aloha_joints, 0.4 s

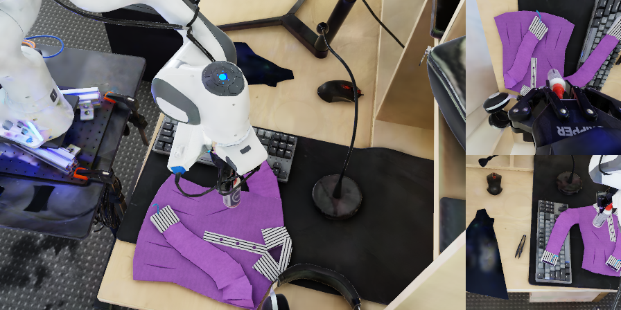R joints -5 11 -14 -128 5 140 -23, 522 -177 159, 3 0 -100, 1 100 0, 41. Camera 608 -701 1120, -8 52 -85, 99 16 1
[-0.095, 0.196, -0.237, -2.234, 0.089, 2.451, -0.405, 0.46]

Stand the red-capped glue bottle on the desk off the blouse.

[-0.093, 0.202, -0.242, -2.220, 0.066, 2.422, -0.393, 0.22]
